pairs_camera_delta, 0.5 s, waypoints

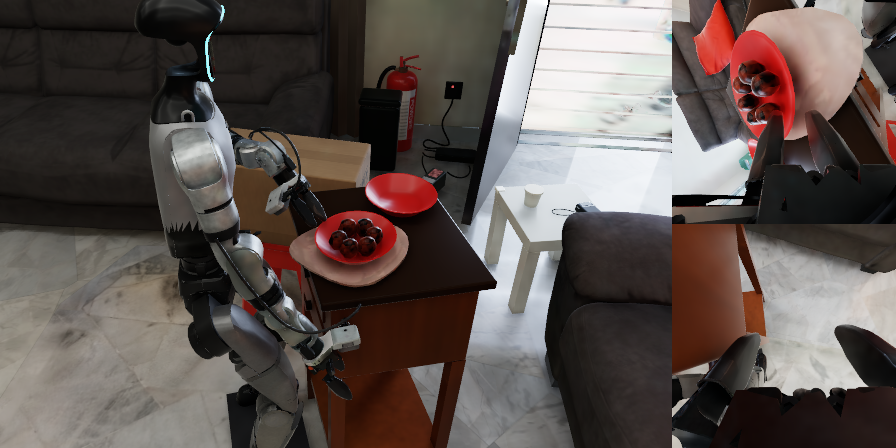R 16 321 1123, 57 70 43, 13 43 -89, 78. L -41 -9 1189, 59 80 15, -64 34 69, 23. Camera 1509, 0 -80 -60

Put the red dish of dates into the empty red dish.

R: position x=+0 y=+0 z=+0 | L: position x=+15 y=+18 z=+5 rotation rx=+0.2 ry=+0.3 rz=-0.2 grip=+1
